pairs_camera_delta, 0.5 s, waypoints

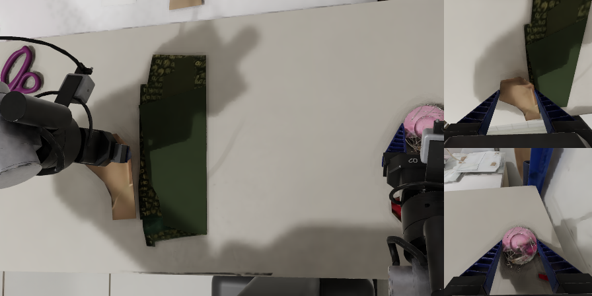R 321 -30 772, 18 -76 62, 97 1 -26, 72. L -200 6 863, 27 4 96, 95 13 -27, 79. Camera 839, -26 -4 -96

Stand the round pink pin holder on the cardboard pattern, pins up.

R: position x=-9 y=+0 z=-12 rotation rx=-0.3 ry=+0.1 rz=-1.1 grip=-27 | L: position x=+66 y=-28 z=-12 rotation rx=+1.1 ry=+0.0 rz=+2.8 grip=-41
